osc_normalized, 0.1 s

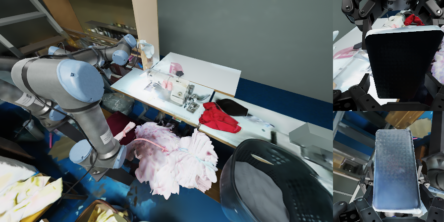R 468 68 401, -34 76 -56, -79 -55 -26, 75. L 478 82 348, 60 -64 -48, -79 -56 -26, 88. Camera 66 -757 855, 52 34 -79, 56 -83 1

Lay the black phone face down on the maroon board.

[0.000, 0.000, 0.000, 0.000, 0.000, 0.000, 0.19, 0.000, 0.000, 0.000, 0.000, 0.000, 0.000, -0.09]
